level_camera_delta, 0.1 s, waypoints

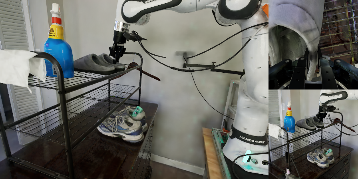R -108 73 835, -18 98 13, 50 -2 86, 17. Camera 434, 1 28 96, 100 -5 0

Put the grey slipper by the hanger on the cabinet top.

R506475496499500498483
